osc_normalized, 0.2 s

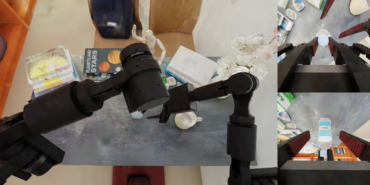R 452 -48 130, 0 63 -77, -100 0 0, 84. L 450 2 180, 0 0 -100, -74 -67 0, 31. Camera 303 1 764, 33 -1 -94, -1 -100 1

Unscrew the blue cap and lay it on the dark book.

[0.005, 0.174, -0.201, -0.001, -0.010, 0.007, -0.99, 0.000, 0.000, 0.000, 0.000, 0.000, 0.000, 1.00]
